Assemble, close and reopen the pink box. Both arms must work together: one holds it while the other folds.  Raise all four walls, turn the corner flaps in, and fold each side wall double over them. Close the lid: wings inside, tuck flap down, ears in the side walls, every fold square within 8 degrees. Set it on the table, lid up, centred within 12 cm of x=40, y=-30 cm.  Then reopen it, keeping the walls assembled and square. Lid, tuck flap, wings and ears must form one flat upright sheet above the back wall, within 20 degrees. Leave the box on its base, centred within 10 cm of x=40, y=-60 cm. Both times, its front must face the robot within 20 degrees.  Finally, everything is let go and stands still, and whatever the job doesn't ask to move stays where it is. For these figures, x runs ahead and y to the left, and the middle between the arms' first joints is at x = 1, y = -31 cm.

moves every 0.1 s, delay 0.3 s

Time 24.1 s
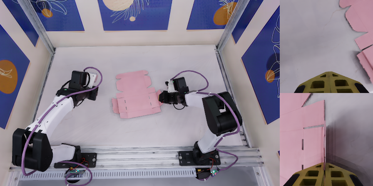C560 R528736376445575536583554514001 L438708373514580558597500476000

R503498502503512500500
R503498501504512500500
R503497503504510500500
R503497506504507499500
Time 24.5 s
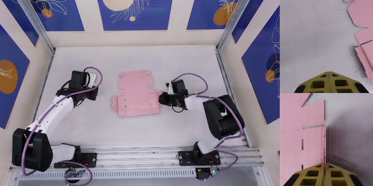C560 R528736374450576541585553506001 L438708373514580558597500476000

R504497509504505499500
R503497509504504499500
R503497509504504499500
R503498509504504499500
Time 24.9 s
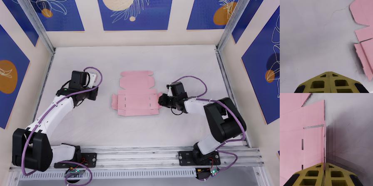C560 R528736372452576544585553501001 L438708373514580558597500476000

R502498508503503500500
R501498505
R500499503
hold
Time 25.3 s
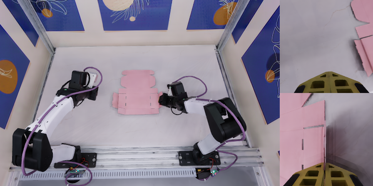C560 R529736373454576546585552499001 L439708373514580559597500476000

hold
hold
hold
hold
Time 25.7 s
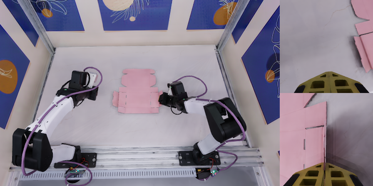C560 R529736375454575548585553499001 L439708373514580559597500476000

R500498498508499500500
R500494497517499500500
R500489496524499500500
R498484498528499499500
R498483500530499499500
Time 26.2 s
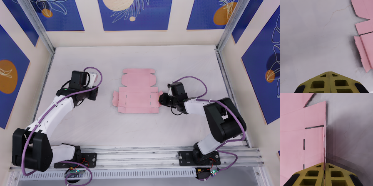C560 R529736374454573551585553501001 L439708373514580559597500476000

R498482500531499498500
R498482499531499498500
R498482500532500498500
R499484502524500499500
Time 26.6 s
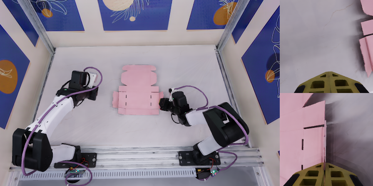C560 R529734371453558567584552514001 L439708373514580559597500476000

R499486504516500498500
R499492508501500498500
R499496510490500498500
R498501512481499499500
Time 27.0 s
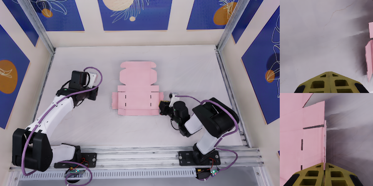C560 R529732370453540579584547526001 L439708373514580559597500476000

R498507511474499499500
R499520504468498498500
R499528496464497498500
R499528492463497498500
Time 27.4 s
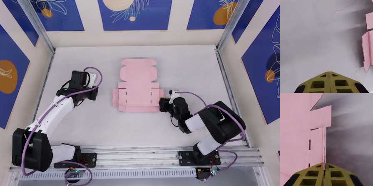C560 R529728374454543578585548523001 L439708373514580559597500476000

R498526491463496499500
R498519490462496500500 L512501496496506500500
R499513488461497500500 L523501492492511500500
R500506486462497500500 L533503488487516500500
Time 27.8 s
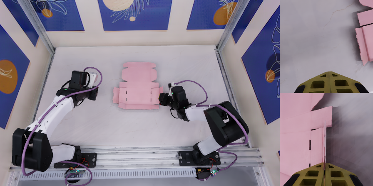C560 R529730378455562565585552510001 L439708373514580559597500476000

R500503485462497500500 L535511481482519501500
R501505483460498500500 L534519475478520502500
R502505481459498500500 L533521472477520503500
R502504480459498500500 L533519471477520503500
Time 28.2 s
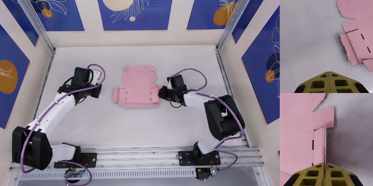C560 R528730382455577545585552496001 L446704374521579557594499467000

R502501479459498501500 L533518470477520502500
R502500479458498501500 L532518469477520502500
R502498478458498501500 L532518469476521503500
R503499474467498501500 L520518472480515503500
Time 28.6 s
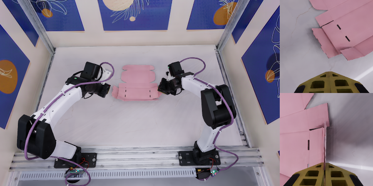C560 R527729385455587522585549481001 L458704372529586541587494450000

R503500469475498501500 L508517475484510503500
R504502463489498501500 L497516477487505503500
R501503468502498502500 L496515481489504503500
R501504471512498502500 L496514483490503502500
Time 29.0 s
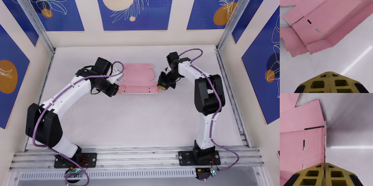C560 R527729388455590500585543470001 L468705369535590526577488438000

R501503477518498501500 L497513485490503502500
R498504488523499500500 L497512487491502502500
R497505495526499500500 L497510490493501502500
R497505499526500500500 L508512502497500501500
